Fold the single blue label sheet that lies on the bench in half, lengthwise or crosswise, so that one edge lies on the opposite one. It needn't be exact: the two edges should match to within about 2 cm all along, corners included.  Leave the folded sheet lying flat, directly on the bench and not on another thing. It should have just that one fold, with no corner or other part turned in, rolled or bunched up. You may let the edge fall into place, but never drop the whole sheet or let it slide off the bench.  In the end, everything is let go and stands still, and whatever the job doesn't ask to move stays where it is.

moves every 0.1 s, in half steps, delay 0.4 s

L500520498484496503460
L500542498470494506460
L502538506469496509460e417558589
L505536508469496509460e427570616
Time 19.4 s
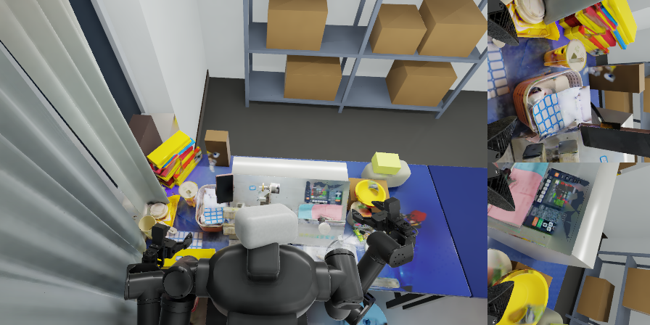C556 R621796390473557578594497535093e583792289 L427801366524559577596498471092e430763239

L499536508469496511470
L501536512469496509479
L486548501461492509490e357448614
L484556495451490512500e337406621
L483562491445488512500e334378638
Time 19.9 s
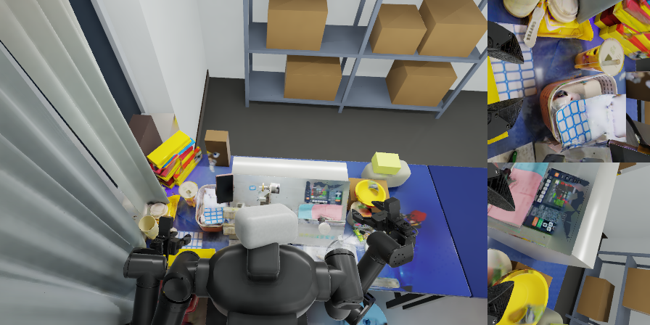C556 R621796390473557578594497535093e583792289 L428813365517580558597496477036e415770256

L476572482437486515500e350368652
L470560476451488514500e405402612
L474550480463494513500e449430588
L495538488472496506500
L494534494477496508500
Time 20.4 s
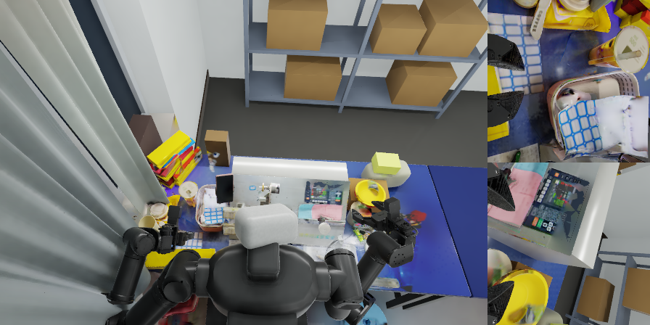C556 R621796390473557578594497535093e583792289 L428824366509594532599495485027e391759279

L496522496486498505500
L496516496488500503500
L500516498488498503500
L496516500488498505500
L498514498490498503500
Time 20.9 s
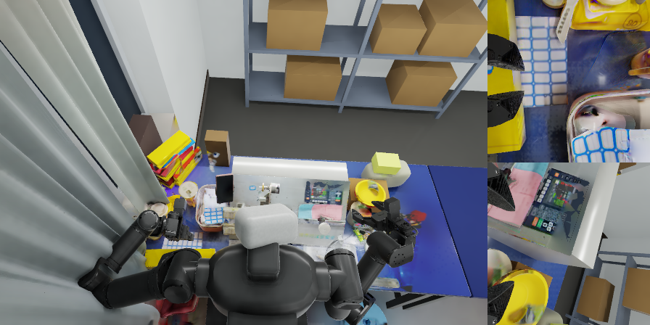C556 R621796390473557578594497535093e583792289 L426832363503599513599498490027e380745298

L498512500492498501500
L500512498492498501500
L502514498492498501500
L504512500492498501500
L502506500
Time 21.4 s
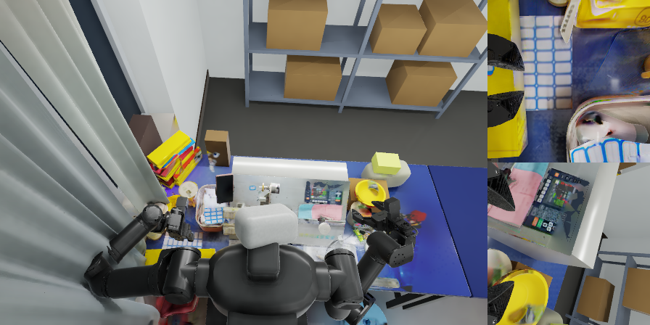C556 R621796390473557578594497535093e583792289 L426835363501600505600499492027e380744305

hold
hold
hold
L502532498
L504560498
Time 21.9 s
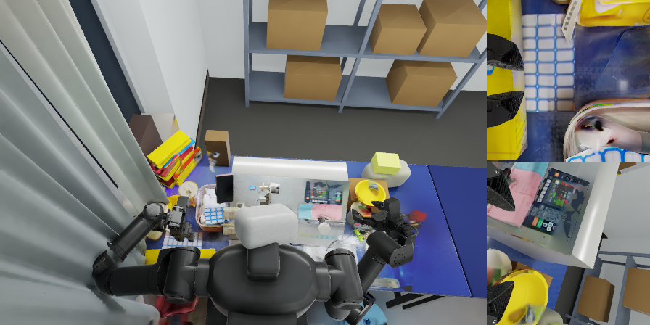C556 R621796390473557578594497535093e583792289 L426837363500600500600500493027e382749307

L508548495
L505536492
L499540490
L500532474
L499516468
L497504468
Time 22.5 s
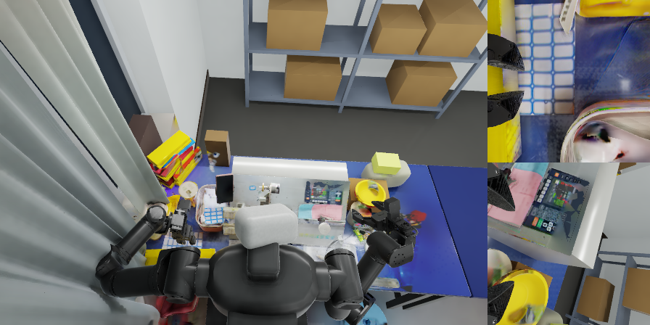C556 R621796390473557578594497535093e583792289 L426847363500600500600500493027e384753306

L495500468
L499498482
L500498494
L524498520
L543500535502496500500
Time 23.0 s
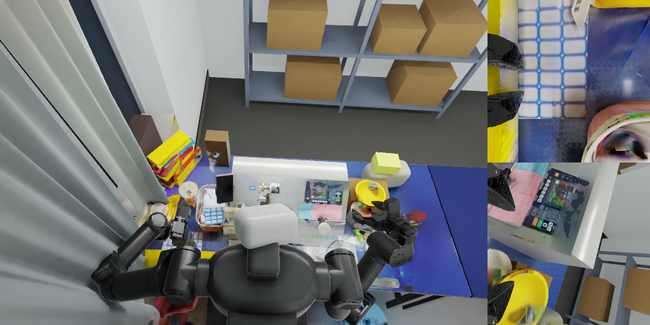C556 R621796390473557578594497535093e583792289 L426850355501600500600499493027e384754303

L553502538502494498500
L534502525
L528502520
L524504518
L525506516
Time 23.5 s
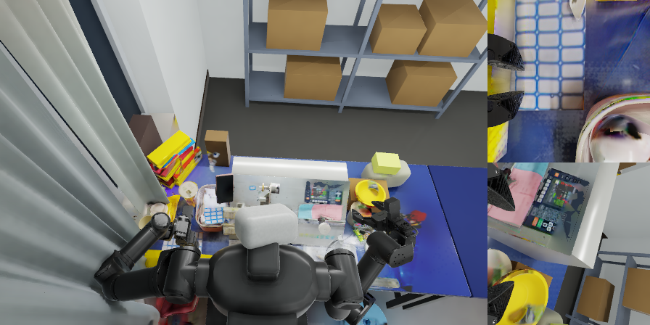C556 R621796390473557578594497535093e583792289 L432850360500600500600500495027e386758304

L521506512e506502522
L517504511e502496520
L509502507
L507502507
L508504505
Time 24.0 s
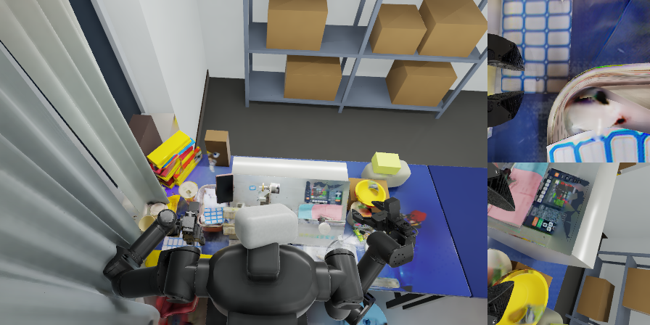C556 R621796390473557578594497535093e583792289 L438851364501600500600499496027e390763308

L506506504
L502510500e497492508
L500510500e495490508
L496506500
hold
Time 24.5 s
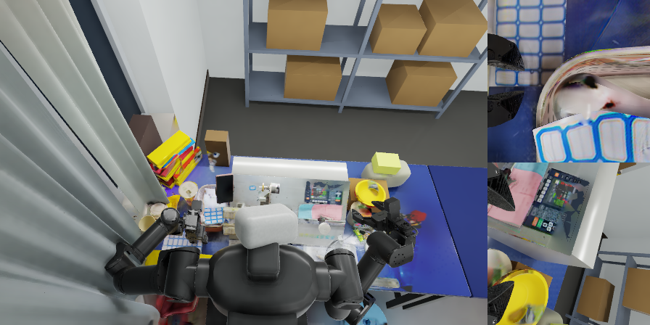C556 R621796390473557578594497535093e583792289 L439852366500600500600500496027e391763311

hold
hold
L498500502500500500473
L498500500500500500473
L500500500500500500481
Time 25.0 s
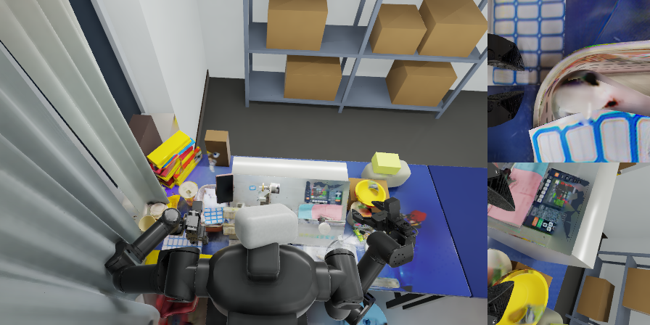C556 R621796390473557578594497535093e583792289 L440853365500600500600500495027e391762312

L500500498500500500493
L500500500500500500493
L500500500500500500493
hold
hold
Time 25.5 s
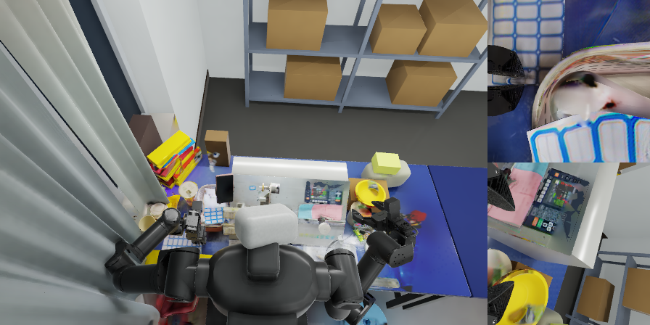C556 R621796390473557578594497535093e583792289 L440853366500600500600500496008e391762312

L500500504
L500500506
L501500508
L503500508
L503500508
L504500504
Le498494506
Le496494506
hold
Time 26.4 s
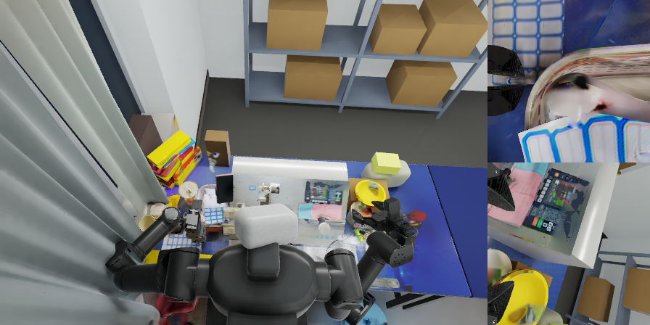C556 R621796390473557578594497535093e583792289 L439853368500600500600500496008e391763313

hold
hold
L494484500500500500509
L484466501
L470452506502502502500
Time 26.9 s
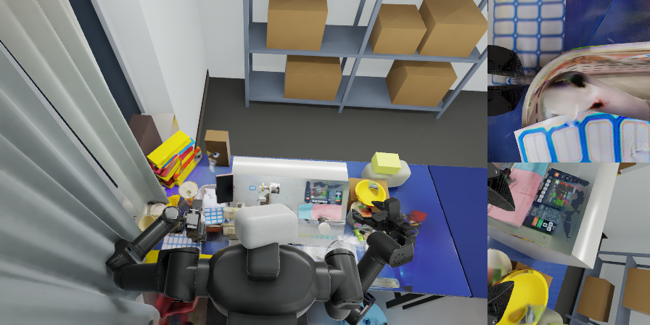C556 R621796390473557578594497535093e583792289 L440853368500600500600500496008e390761314

L463446509
L474444506500504502500
L486444505
L494432504502504500500e477448508
L490420505e475436508
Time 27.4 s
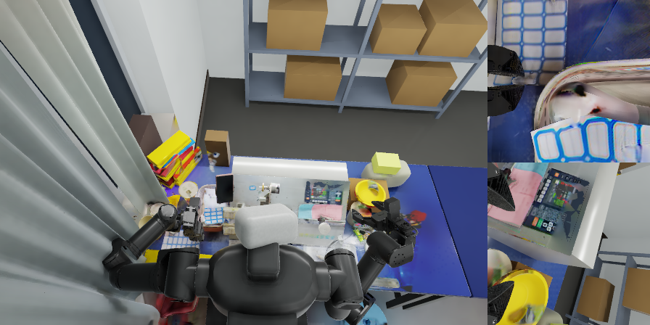C556 R621796390473557578594497535093e583792289 L436845367501600500600499495009e387756314

L488422503
L492430501500502502500
L494446502
L496458504e490462503
L496478502e492472503
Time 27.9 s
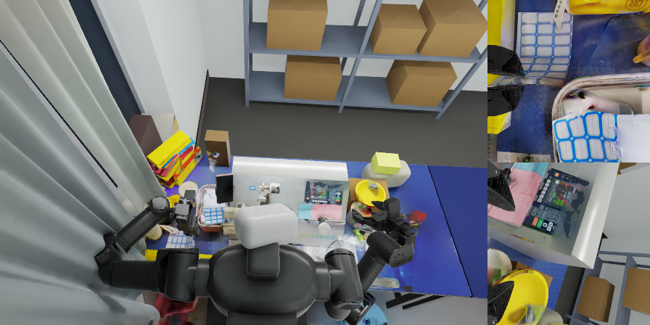C556 R621796390473557578594497535093e583792289 L434826367501600499600499492009e382744315

L494492502
L498502498
hold
hold
hold
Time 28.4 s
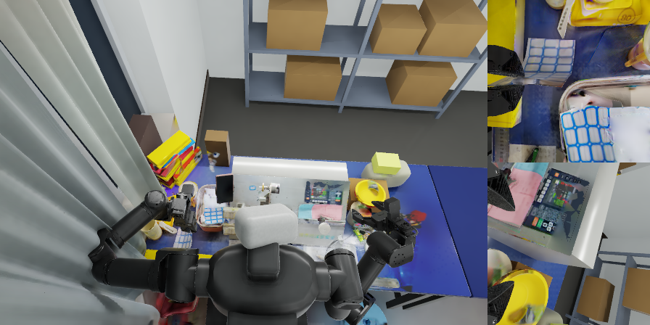C556 R621796390473557578594497535093e583792289 L433819368500600500600500491009e380738315

hold
hold
hold
hold
L500490502
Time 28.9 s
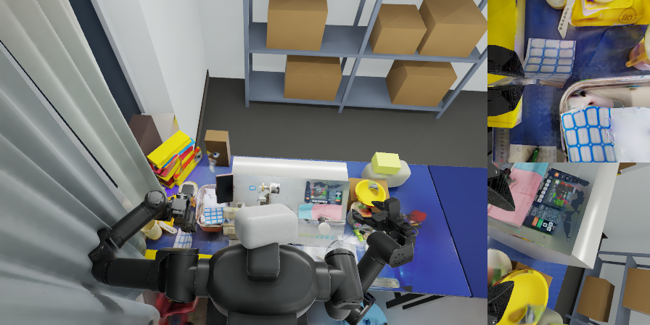C556 R621796390473557578594497535093e583792289 L433819368500600500600500492009e380738315

L500482502
L490514503502502500500
L480550506502504500500
L472568502498504500500
L486546499
L474538504498504500500
L457542513500506500500
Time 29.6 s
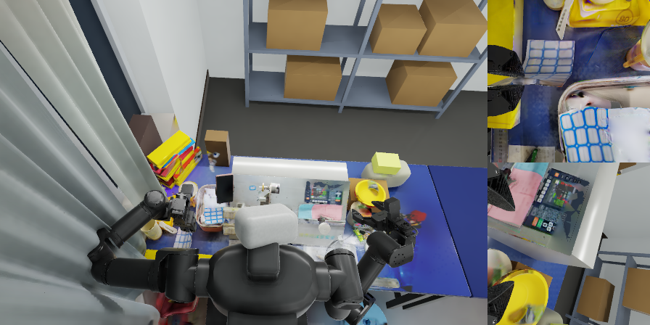C556 R621796390473557578594497535093e583792289 L430824369500600501599500490009e380738315

L457538513
L461536515498504498500
L463540517498506498500
L469532516
L479528514500502500500e505506508
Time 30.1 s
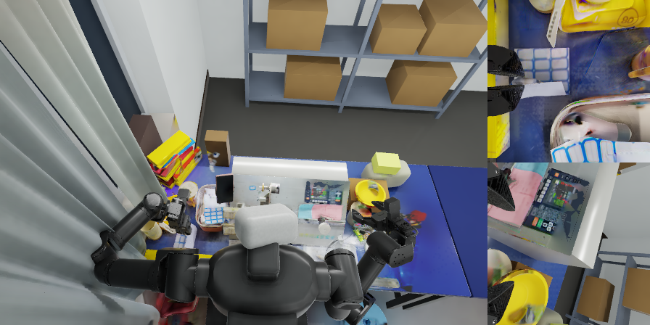C556 R621796390473557578594497535093e583792289 L422834371500600500599500486009e382742316

L483526511e505504508
L486526505
L492518503
L496516502
L496516502
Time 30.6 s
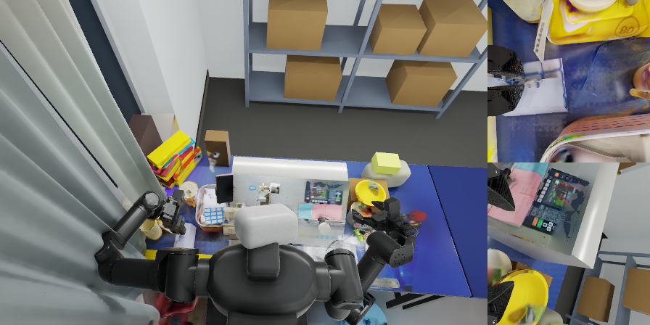C556 R621796390473557578594497535093e583792289 L414842374500600500599500483009e383745317

L498514502
L500512500
L500510500
L500510498e498494502
L500512498e498494502
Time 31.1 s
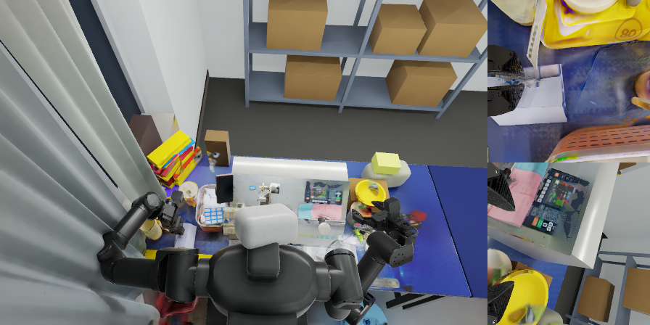C556 R621796390473557578594497535093e583792289 L413845375500600500599500483009e384747318

L496508498
L498504500
hold
hold
hold
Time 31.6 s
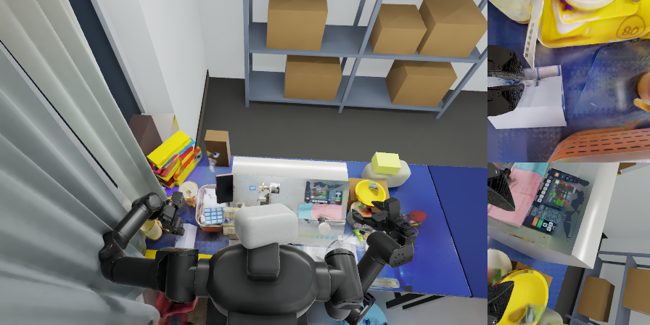C556 R621796390473557578594497535093e583792289 L413848375500600500599500483009e384747319

L500500500500500500516
L500498500500500500516
L502486498500500500513
L502472496500500500505
L505442486
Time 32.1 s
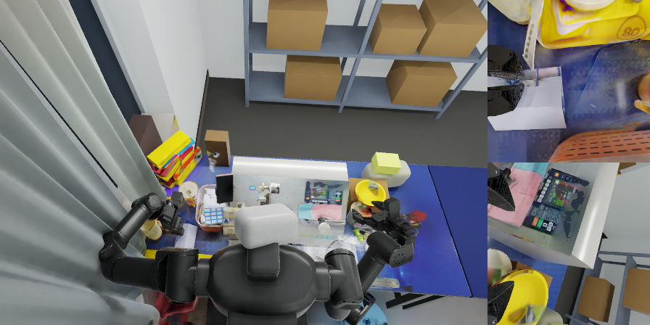C556 R621796390473557578594497535093e583792289 L412848375500600500599500483011e384746318

L508418477
L515414459
L520418444
L511452459
L499484486
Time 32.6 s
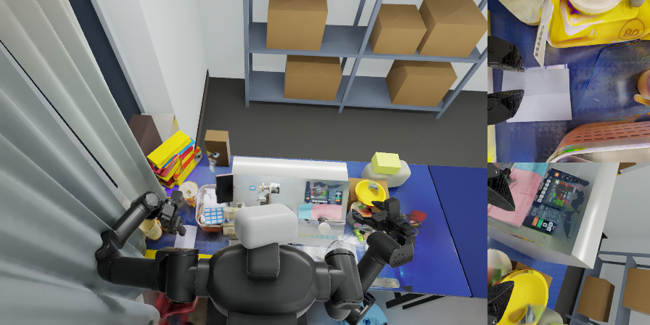C556 R621796390473557578594497535093e583792289 L415836371501600500599499484023e381739316

hold
hold
hold
hold
hold
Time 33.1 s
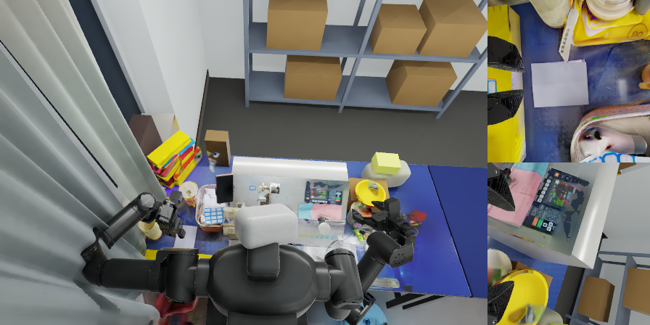C556 R621796390473557578594497535093e583792289 L417827365500600500599500483023e378729312

hold
hold
hold
hold
hold
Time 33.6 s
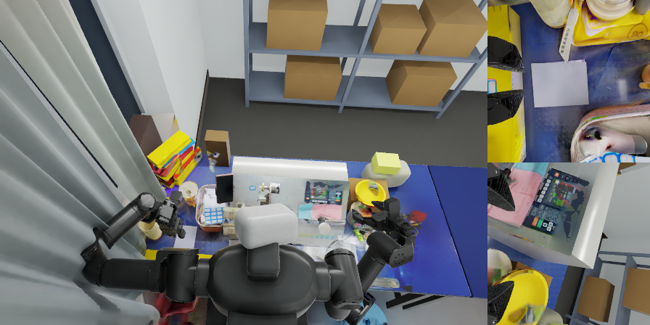C556 R621796390473557578594497535093e583792289 L417828365500600501599500484023e377725310

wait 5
L506508471500496498500
L510514443500492500500
L508520419498492502500
L505514441
L503514440496496500500
L507516435498492500500
L509520417496492500500
L507514441
L507514441498494500500
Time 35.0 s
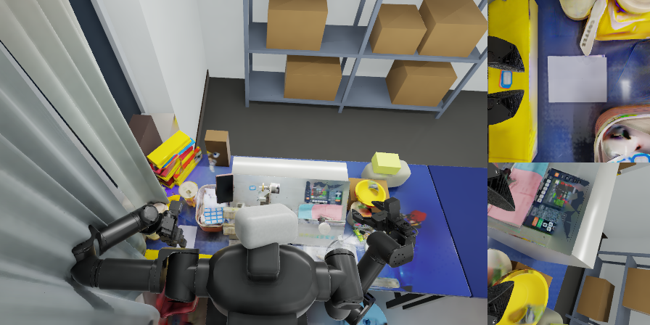C556 R621796390473557578594497535093e583792289 L420831352501600502600500491023e377715307

L509516437500492500500
L513520415496492500500
L509514441496494500500
L510524447e501502508
L510540451e499518510
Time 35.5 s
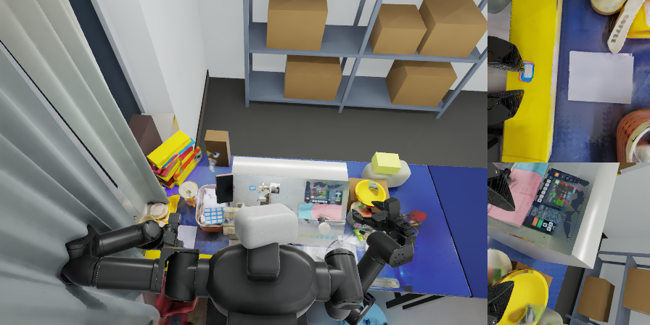C556 R621796390473557578594497535093e583792289 L422835337500600502600500498023e377708305

L512530453
L510540477
L506556502
L507548511
L506528520
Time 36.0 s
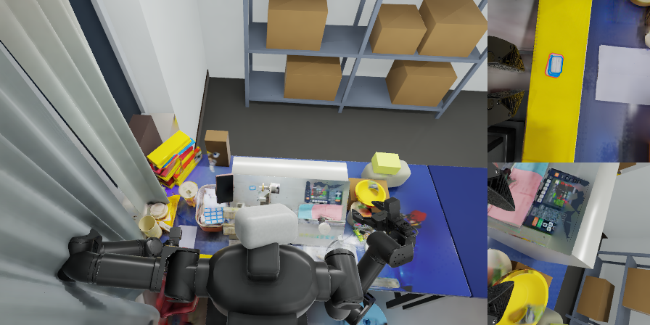C556 R621796390473557578594497535093e583792289 L424840327500600500600500499023e377709305

L505510534
L505504540
L504500528
L501498512
L499474492
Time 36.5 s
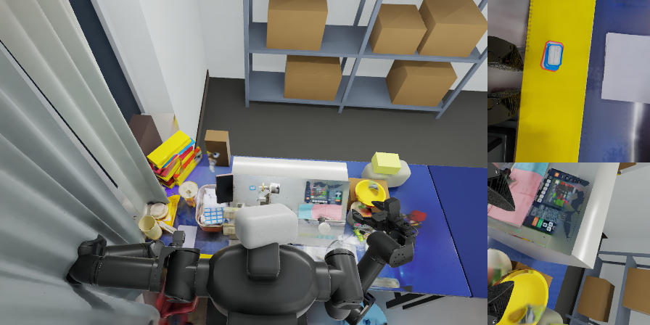C556 R621796390473557578594497535093e583792289 L425849330500600499600500499023e376718306

L499450484
L499426486
L499412490
L498444500
L496480504e506472504
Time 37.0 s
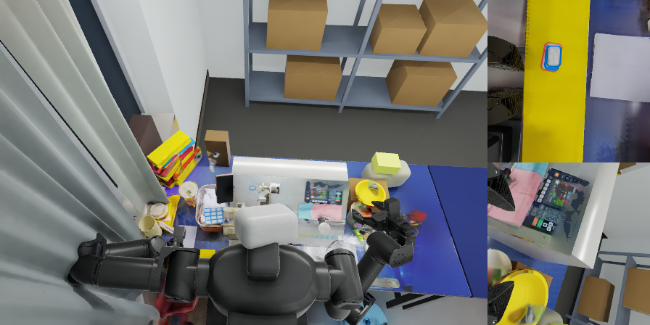C556 R621796390473557578594497535093e583792289 L425844332500600500600500500023e377715306

Le502492506
hold
hold
hold
hold
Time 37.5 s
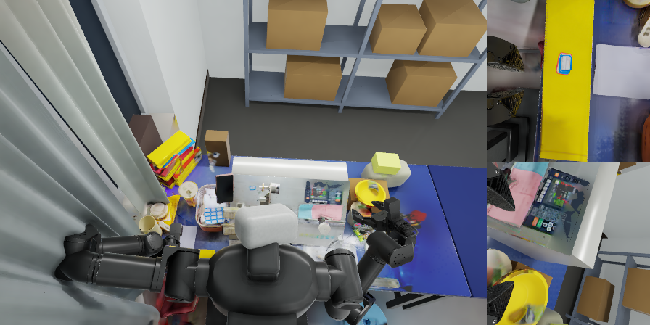C556 R621796390473557578594497535093e583792289 L425833330500600500600500499023e378702305

hold
hold
hold
hold
hold
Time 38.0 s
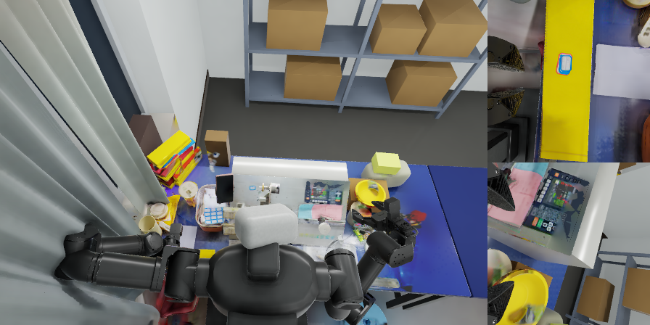C556 R621796390473557578594497535093e583792289 L425833330500600500600500499023e378702305

hold
hold
hold
hold
hold
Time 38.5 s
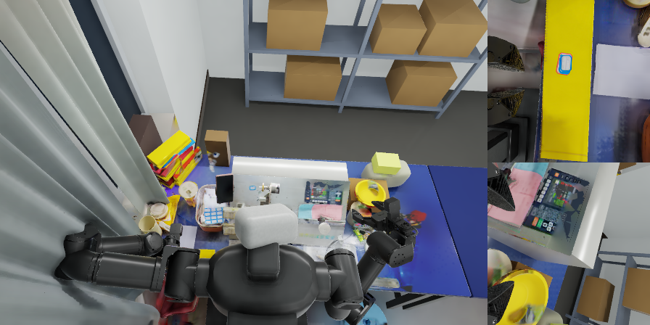C556 R621796390473557578594497535093e583792289 L425833330500600500600500499023e378702305

done
